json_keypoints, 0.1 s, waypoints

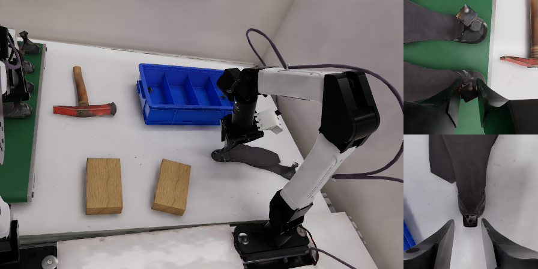R 273 -251 61, 1 -33 -94, -100 6 -3, 36. L 388 301 102, 75 -6 -66, 6 -99 16, 20. Camera -267 192 715, 61 -39 -69, -25 -92 30
{"right": {"points": [271.9, -210.5, 173.6, 300.5, -252.3, 61.3, 245.0, -248.8, 59.7]}, "left": {"points": [298.7, 308.3, 181.7, 389.5, 281.2, 105.3, 387.2, 320.5, 99.0]}}

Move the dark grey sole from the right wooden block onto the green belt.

{"right": {"points": [272.5, -212.1, 169.3, 297.0, -254.5, 56.2, 241.1, -251.3, 56.8]}, "left": {"points": [299.4, 307.0, 177.5, 388.3, 289.8, 98.2, 387.0, 310.4, 95.0]}}
